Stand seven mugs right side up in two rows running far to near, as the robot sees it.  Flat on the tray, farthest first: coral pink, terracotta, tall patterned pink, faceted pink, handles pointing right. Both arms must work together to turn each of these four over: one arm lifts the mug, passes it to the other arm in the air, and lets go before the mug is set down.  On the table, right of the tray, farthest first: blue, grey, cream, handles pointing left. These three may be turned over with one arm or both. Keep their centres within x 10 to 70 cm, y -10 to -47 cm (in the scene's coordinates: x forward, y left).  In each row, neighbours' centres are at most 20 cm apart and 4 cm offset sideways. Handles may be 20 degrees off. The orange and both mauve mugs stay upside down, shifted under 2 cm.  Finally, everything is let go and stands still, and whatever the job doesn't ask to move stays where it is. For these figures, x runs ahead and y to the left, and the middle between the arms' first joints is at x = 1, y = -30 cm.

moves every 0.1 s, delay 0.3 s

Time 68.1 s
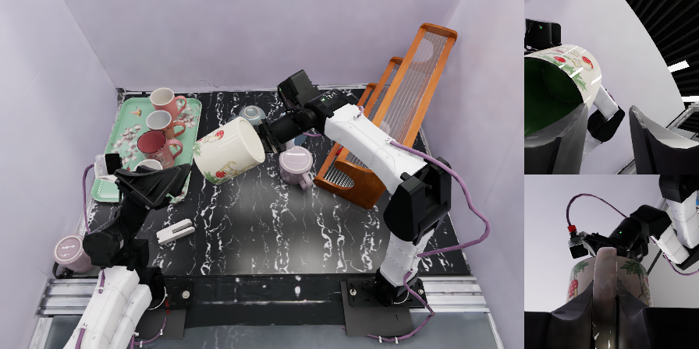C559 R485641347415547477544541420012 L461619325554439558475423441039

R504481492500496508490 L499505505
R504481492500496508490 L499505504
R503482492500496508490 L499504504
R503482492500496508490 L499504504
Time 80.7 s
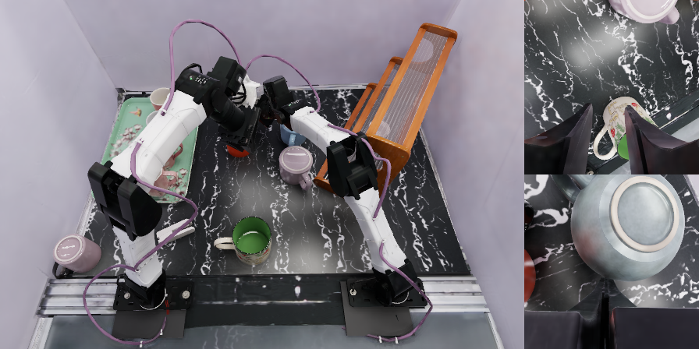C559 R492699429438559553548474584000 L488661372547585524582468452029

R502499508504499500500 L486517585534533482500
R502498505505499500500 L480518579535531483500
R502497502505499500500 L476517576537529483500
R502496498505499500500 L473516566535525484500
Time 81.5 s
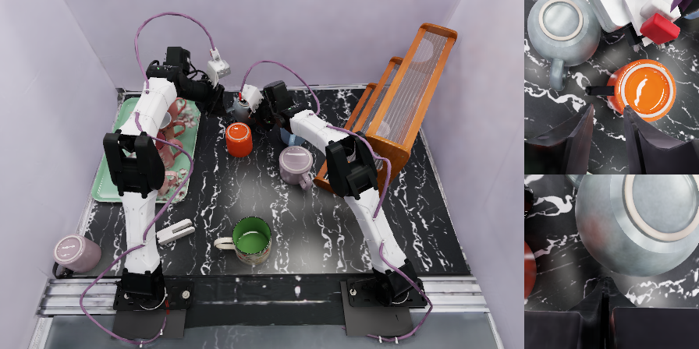C559 R494706426440562550547477585000 L465679418575558533546490412029

R499470502507499501500 L502501510503504493500
R502469499503499499500 L509500504501504494500
R504466496500500498500 L510500503500504494500
R506445492499502499500 L510502502499504494500
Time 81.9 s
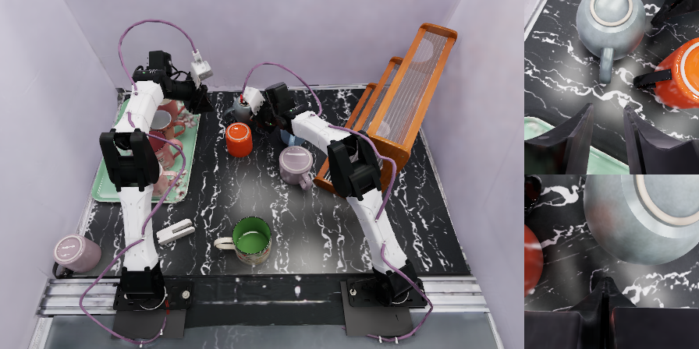C559 R494703425439561551547476585000 L457681425577552536543499410029

R505420492500505501500 L510503501499504494500
R507400483501511507500 L510504500499504494500
R509392474502517512500 L510505499498504494500
R511413467501516512500 L509504500499503494500
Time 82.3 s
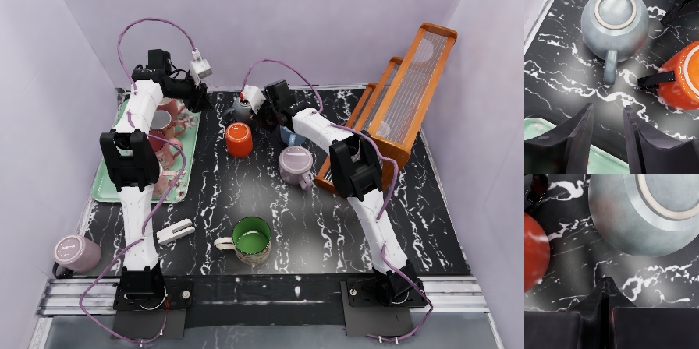C559 R496700423441565548547479586000 L457680426577552537543500410029

R510441466500513510500 L507503500499503495500
R506475479500507505500 L505498500500502497500
R503498492500503500500 L504496501
R500504501 L502496501
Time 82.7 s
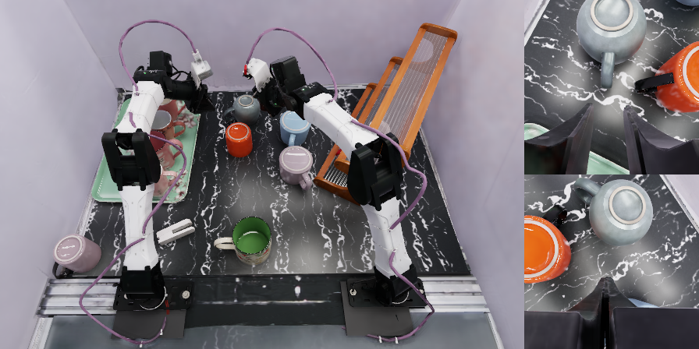C559 R498668414441557557559483579000 L458682426580549534541497409029

R500501503 L501497500
R499501503
R499501503
R499501503
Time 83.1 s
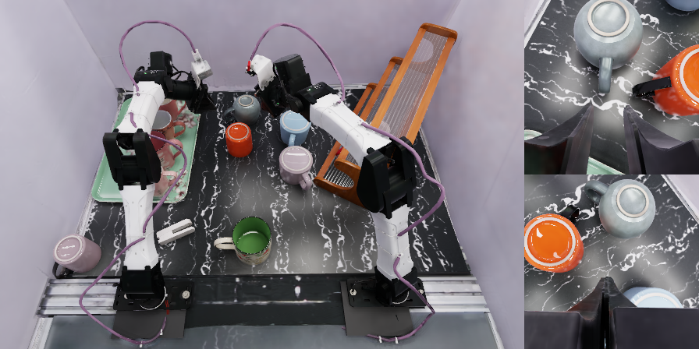C559 R499667411441557557561485578000 L459682426581548534540497408029

R499501503
R499501503
R500501503
R500501503
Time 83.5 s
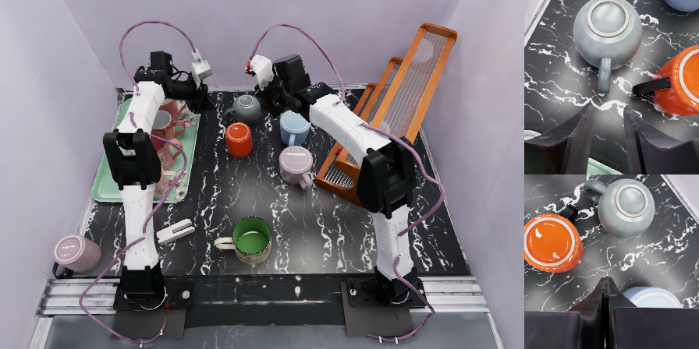C559 R499667411442558558562485577000 L459682426581548534540497408029

R500502502
R500502501
R500503501
R500503500
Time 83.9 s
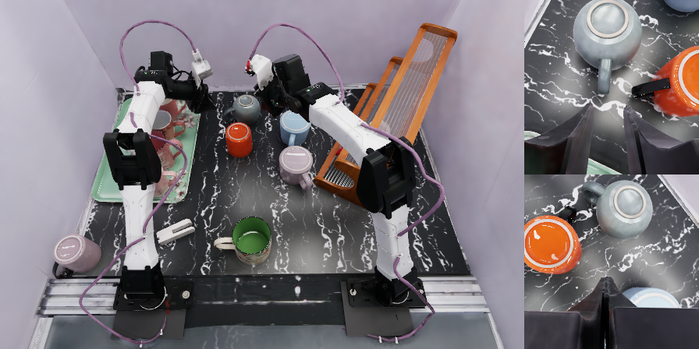C559 R499666412442557559562484577000 L459682426581547534540497408029

R500503500
R501487499505500502500 L497499507514507507506
R502471498511500505500 L494497515529514513506
R507446489519501509500 L495498512522511510505
R512413482527502513500 L497502506510504505500
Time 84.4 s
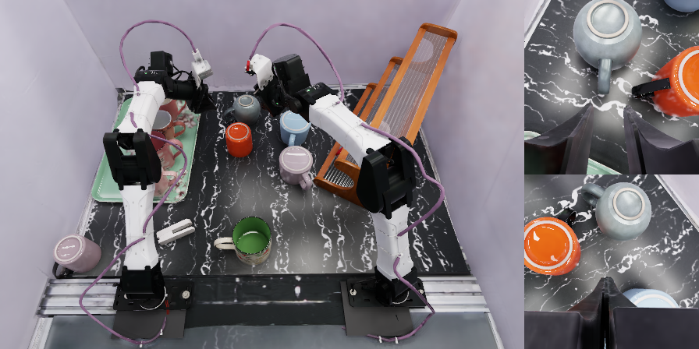C559 R499667412442556559562483577000 L459681427581547534539498408029

R520383469535504518515 L499503504503500501500
R525367461540504521515 L500506503
R531377450539504522529 L503510505502499501500
R534392446536504521517 L507515506502498501500
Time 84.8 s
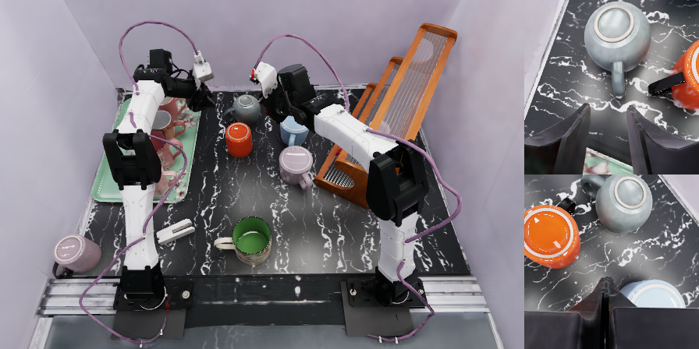C559 R503661406441547566564478574001 L459679429581547535531515406034

R535409443533503520521 L514525510503498500500
R534419441531502519510 L519528513504498500500
R531431443527501517507 L521532516505498500500
R529439445525500516500 L520539517505498500500
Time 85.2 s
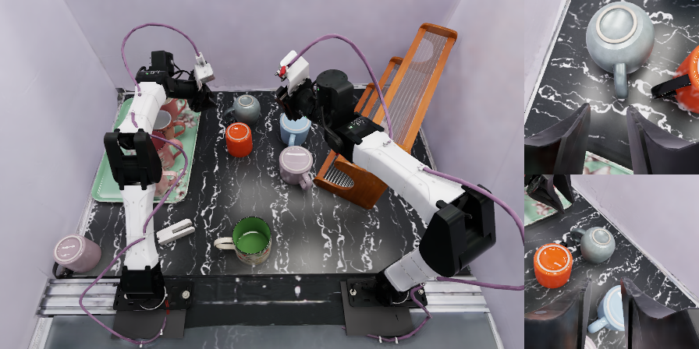C559 R512633391438515577570468563031 L460682430581546535532515406034

R524454456519500512500 L516546513502498501500
R519470465514500509500 L512553508498498502500
R511487481507500505500 L507548505496498502500
R505500491501500501500 L505538503496498502500
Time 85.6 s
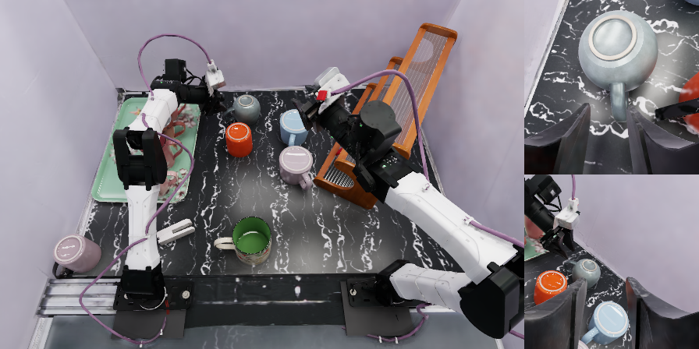C559 R523614371438483576576464554039 L469690433582544536531519407034

R502503498 L503529503497498501500
R501502499 L503524503
R501501499 L502520503
R501501499 L501518502499499502500
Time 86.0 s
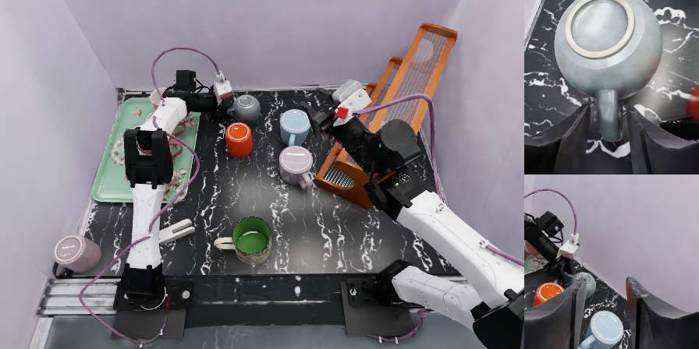C559 R525612367438476575577463552039 L471700433582546535531516406034

R501501499 L500517501
R501501499 L498517500
R501501499 L498514501
L498511501
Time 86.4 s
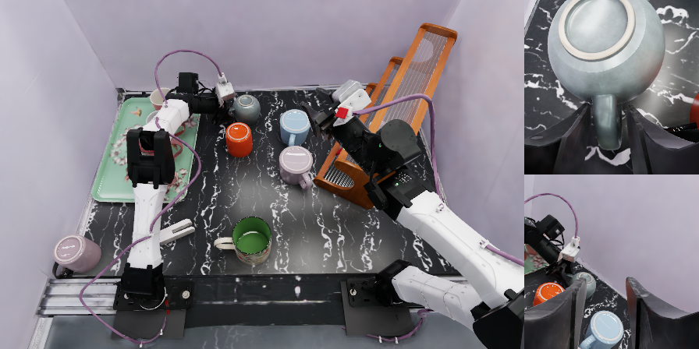C559 R525612367438476575577463552039 L473702434582546534531515406034

L498509501500499501465
R501498499 L499506501500499501465
R501498499 L499503500500500500478
R500498499 L497503500500500501485
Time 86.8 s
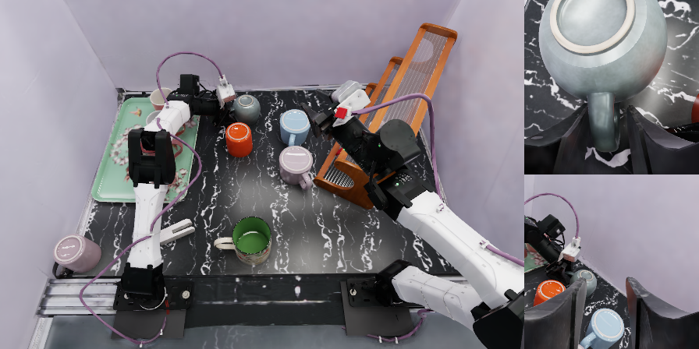C559 R525613366438478575577463552039 L472705434581547534532514406021

L499495501502500500485
L500487503504501499485
L501470500503502498490
L502454496501502498490
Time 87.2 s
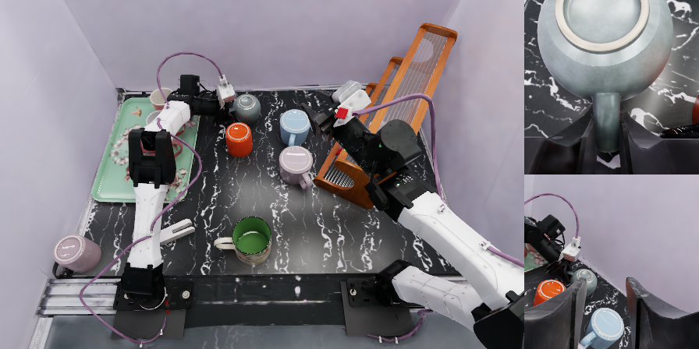C559 R526612366438478575577464552039 L473705434582547534532514406016

L502432490495499496490
L504411487492496493490
L509393479482488485490
L514382469473481479490
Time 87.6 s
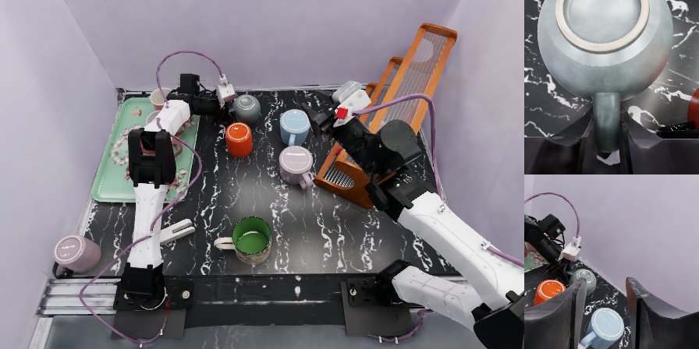C559 R526612366438478575577464552039 L472702432581549533532510406016

L520380459468478476490
L524376456469478475490
L526380452471480475490
L526393448469482475490
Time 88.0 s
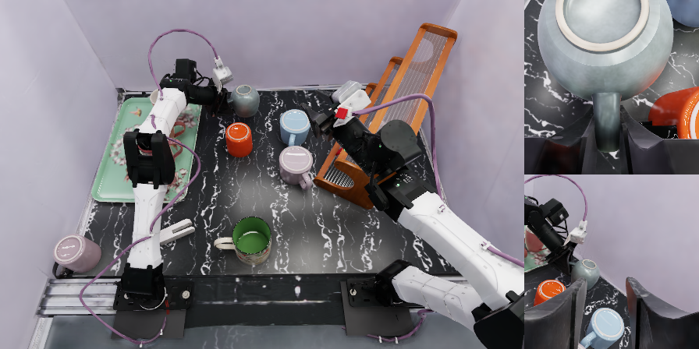C559 R526612366438478575577464552039 L473687427580550533547480414016

L525408444466483476490
L524417443464484476490
L524421441463485477490
L523419439464486477490
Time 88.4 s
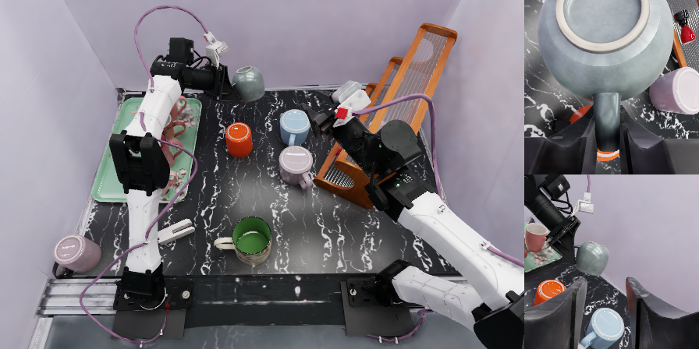C559 R526612366438478575577464552039 L481662415582545535557447437016

L523416437465487478490
L522416435465487478490
L520417434465487478490
L518420433464488478490
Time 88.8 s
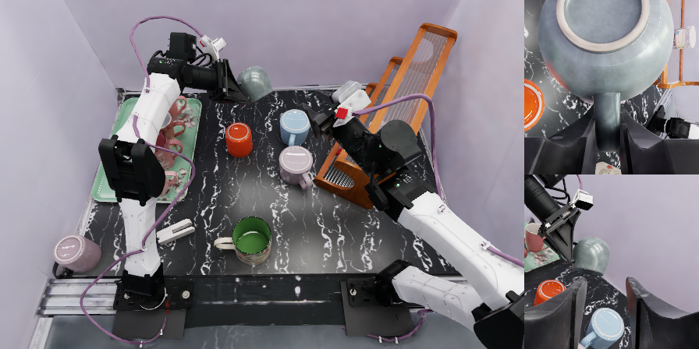C559 R526612366438478575577464552039 L487652402583546531555421471016

L515425434463488480490
L513428435463489481490
L509435439467491482490
L506442441471492484490
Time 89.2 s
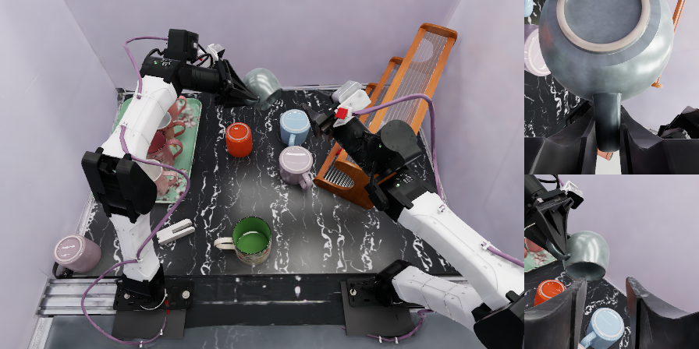C559 R526612366438478575577464552039 L494637386585545528543411512016

L503450450480495487490
L501455458488498489490
L500464469498501492490
L498472477505504494490
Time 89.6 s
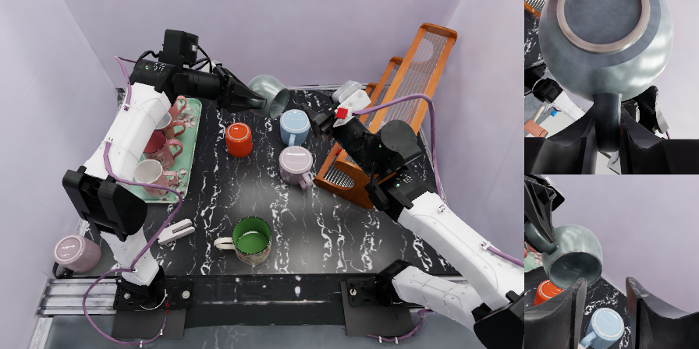C559 R526612366438478575577464552039 L498624370586545523529419550016

L498476481507505495490
L498476483508505495490
L498476483508504494490
L498475484509504494490
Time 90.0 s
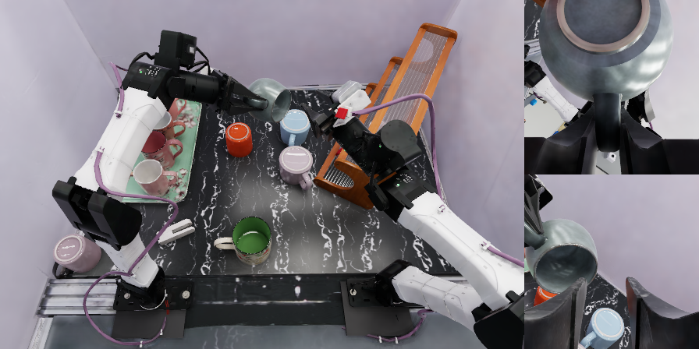C559 R526612366438478575577464552039 L498621366587544522526421556016

L498475484509504494490
L498472484510504494490
L498472485510504494490
L499477488508504495490
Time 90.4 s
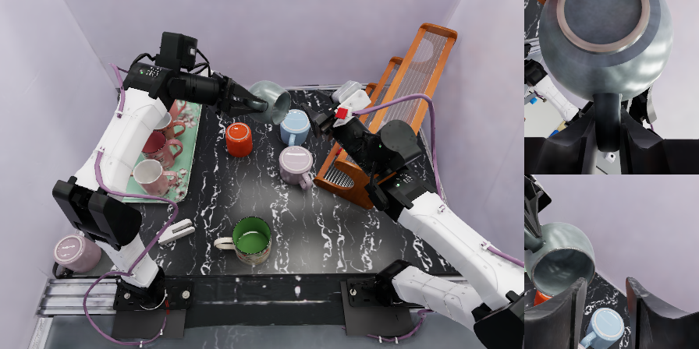C559 R526612366438478575577464552039 L498623366587545521527422557016

L500487493505504496490
L501498500501502498490
L502505504
L501506505
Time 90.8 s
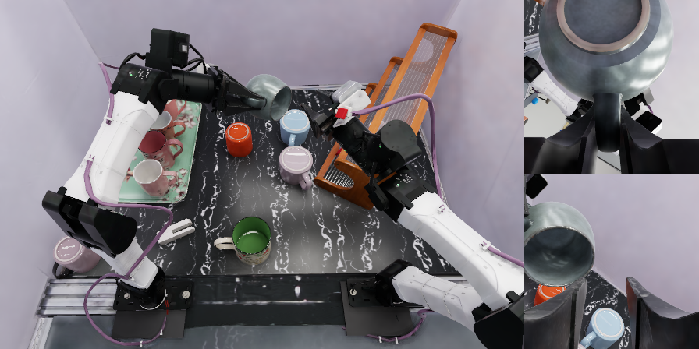C559 R526612366438478575577464552039 L497614361590538522524416549016

L501507505
L500507505
L501507504
L501507504
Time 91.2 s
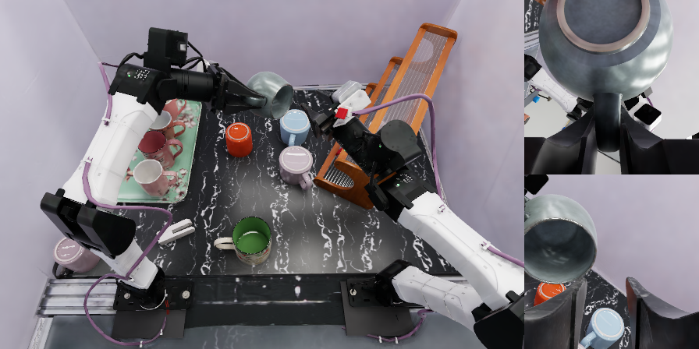C559 R526612366438478575577464552039 L498614361590537522523415547016

L501506504
L500504504
L500503503
L500501502
hold
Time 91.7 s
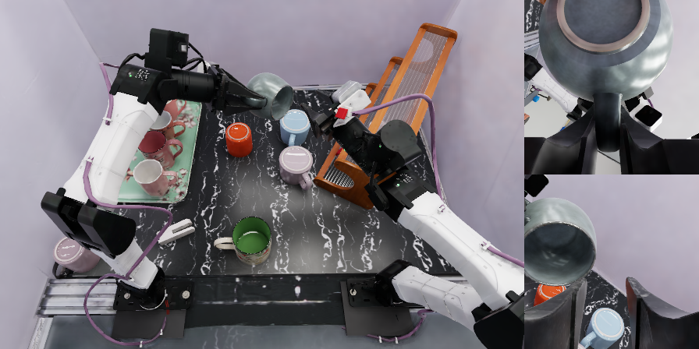C559 R526612366438478575577464552039 L498615362590538521524416549016

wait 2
R490496506501494502500
R480493511503488503500
R472496524502487503500
R467501533501487503500
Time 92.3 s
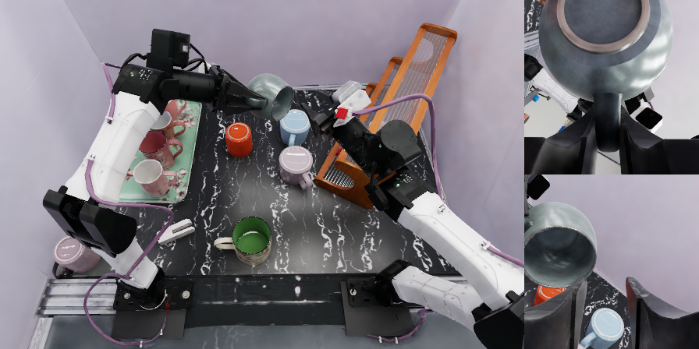C559 R526612366438477575577464552039 L498615362590538521524416549016

R472504532499494502500
R477504526499500502500
R486502514499501501500
R491500507499500501500
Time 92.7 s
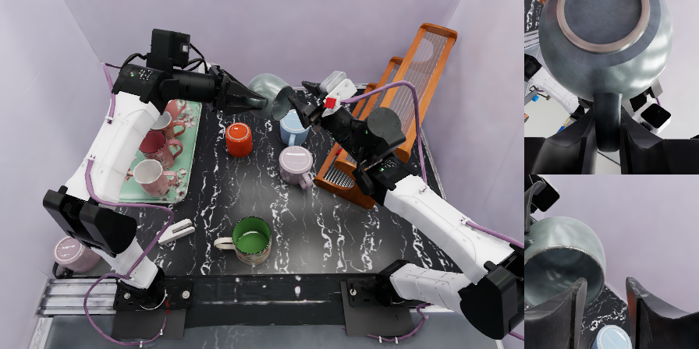C559 R517613374432476569572464559039 L498615362590538521524416549016

R496500504499500500460
R499500504499500500460
R499501504499501500475
R500501504499501501494
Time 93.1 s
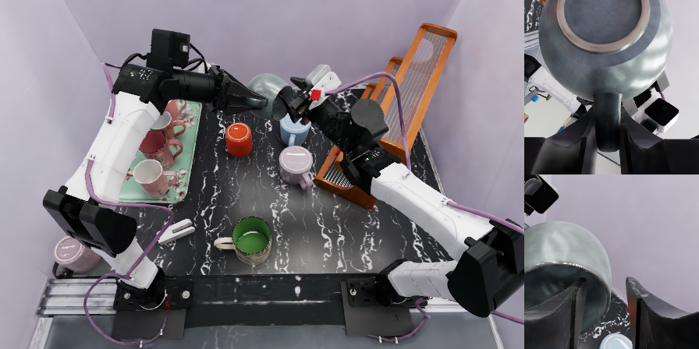C559 R513614378431476569572465560025 L498615362590538521524416549016

R501492502501501502494 L499505501499500502490
R503484501504501504494 L499509502497499503490
R504475499506501506494 L498514502495498504520
R505468497508501508494 L497519503493497505520
R505468497508501508494 L497519503493498505518
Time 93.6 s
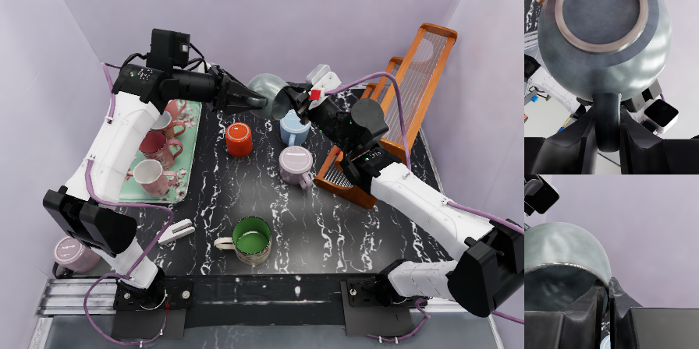C559 R513614378431477569572464560006 L498615362590538521523416549016

R505468497508501508494 L497518503493498505500
R505470497508501507494 L485514493492500505500
R504472497507500507494 L473510484492503505500
R497490499497500504494 L455506481499502509500
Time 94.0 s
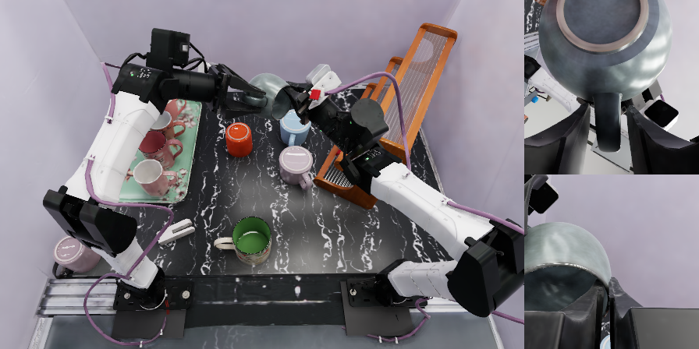C559 R513614378431477569572464560006 L498615362590538522524417550035

R490510501487500502494 L442502477507501511500
R481531500475501498494 L434514476522496524500
R476550498465502494494 L430526473535493535500
R476563491458504490494 L437532469541490541500
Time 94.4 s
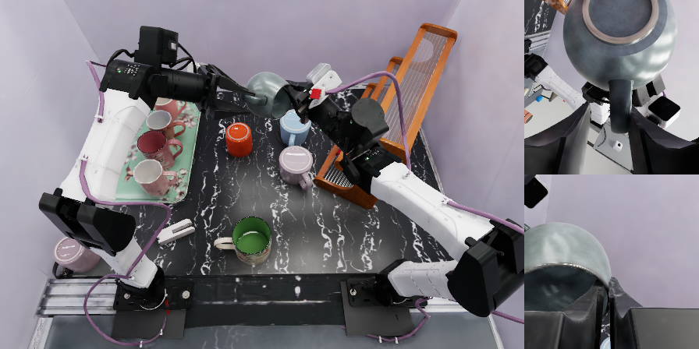C559 R512614378431478569572466561006 L488615362587542525527416548035

R478570483454506486494 L443536471541488543500
R487565480456510483494 L450539479539487543500
R496557479459512481494 L452542488537487542500
R508548481465515478494 L457544494535489542500
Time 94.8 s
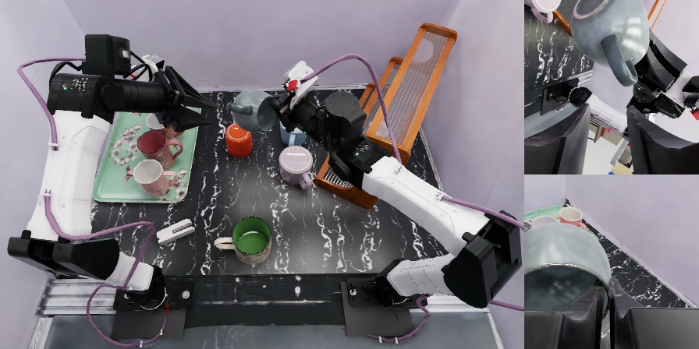C559 R502629376431508572570482569006 L469618352570552550549415520035

R516543483469516475494 L461543496534491542500
R521544483472515471494 L467541499530494539500
R523548481473513468494 L471540502525496536500
R523557475474508464494 L477536504517497529500
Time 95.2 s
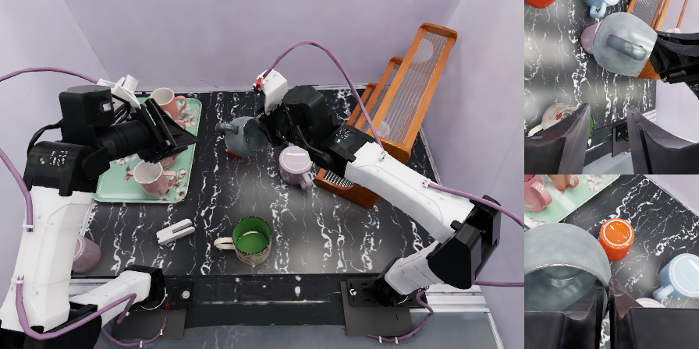C559 R499641371441541569573491568006 L459627344549550572573431499035

R523563469474504462494 L483534504510498523500
R518567462475498462494 L492527502503500513500
R514568458476494464494 L499522499498501506500
R507563462482493473494 L500518500496500503500
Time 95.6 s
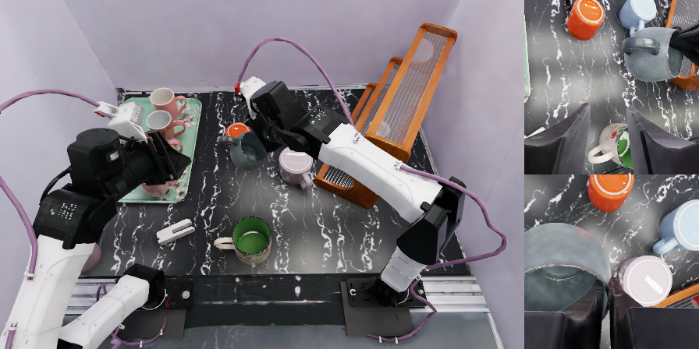C559 R500655367467573560575482564006 L453636341535542584590459483035

R501556469487492480494 L500517500496499502500
R500545483494495490494 L499517501496499502500
R501541494498498496494 L498517501496499502500
R509533497498500496494 L498517501496498502500
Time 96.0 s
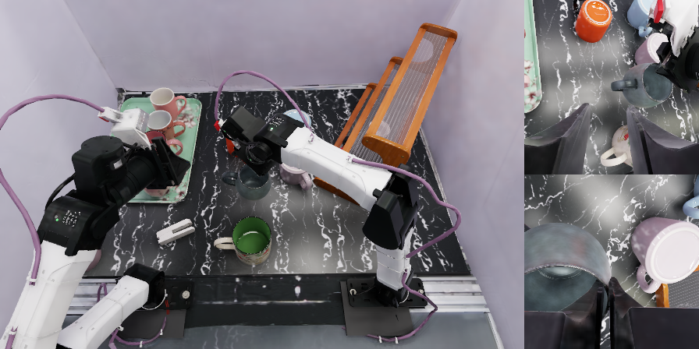C559 R498674358484589543564476573006 L453638340535541584591462481035

R512522496497500495494 L498517501496498502500
R512512496497500496494 L498515501496498502500
R512509495497500495494 L498509501498499502500
R513510494497500495494 L498504501
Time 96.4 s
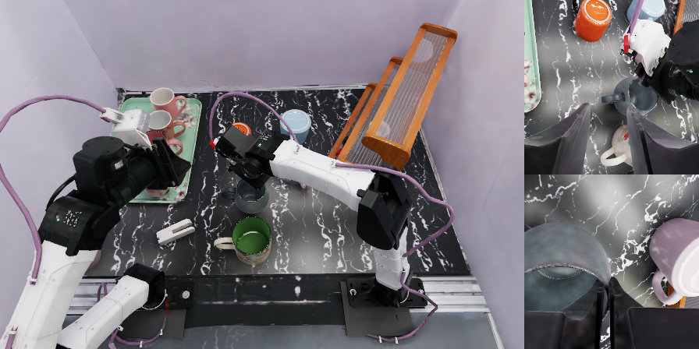C559 R497683356485590541562476575006 L453640340535543583591463481035

R514510494497500494494 L499503501
R514510494497500494494
R514509494497500494494
R513508494497500495494
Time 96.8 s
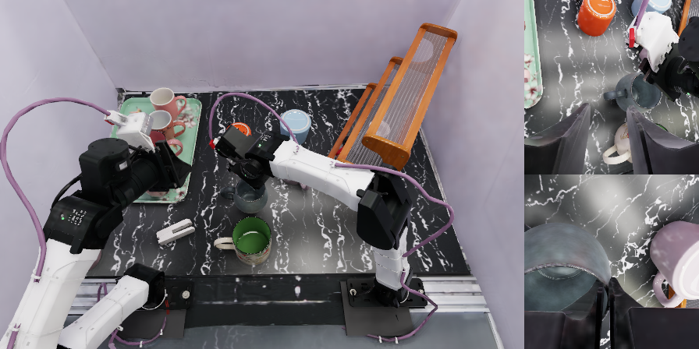C559 R496683356485590541562476574006 L453641340534544583591463482035

R511505496498500496494
R509502497498500497494
R507499498
R505497499
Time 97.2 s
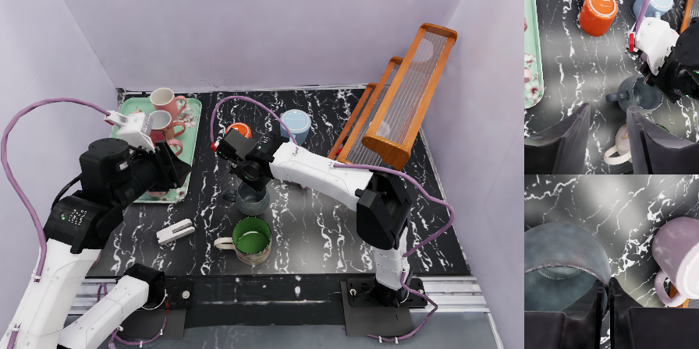C559 R498686355487591540562476575006 L453642340533544583591463483035

R503497500
R501497500
R500497500
R499496501
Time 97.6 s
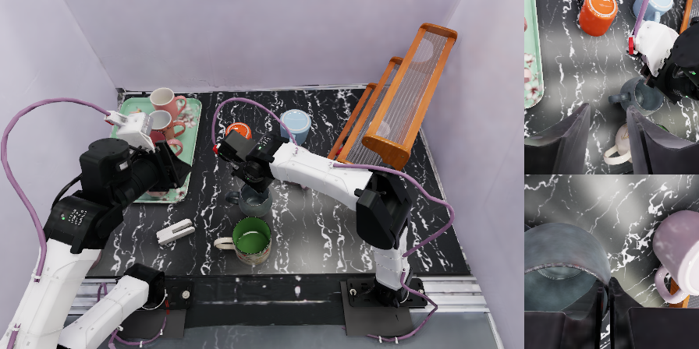C559 R500687354489592538561476575006 L453642340533544583591463483035

R499497501
R498497501
R498497501
R498497501
R498497501
R498497501
R492506504503498503494
R486514507505496505494
R486523507505496505494
R488528505504496504494
R494522501501497501494
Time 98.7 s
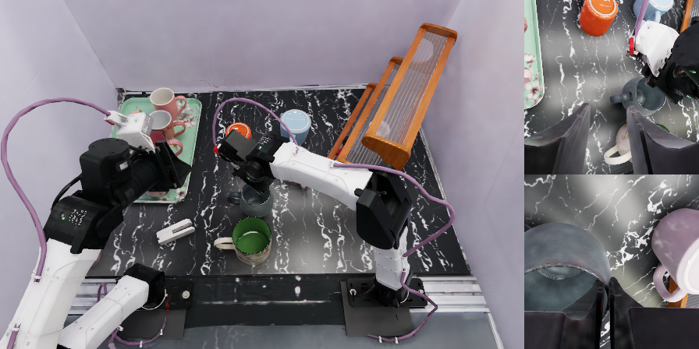C559 R499687355489591539561475576006 L453642340533544583592464483035

R498517498500499500494
R498512497
R498512497
R498510497499499500534
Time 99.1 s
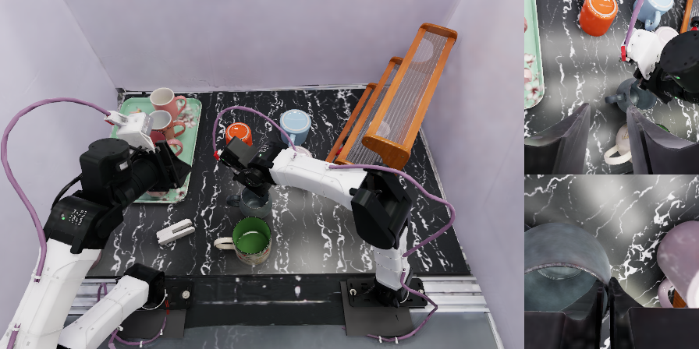C559 R499693355487591540559475577006 L453642340533544583592464483035

R497509498500499500534
R497508498500499500529
R498508497
R506496492497500496500 L504494514502500501500
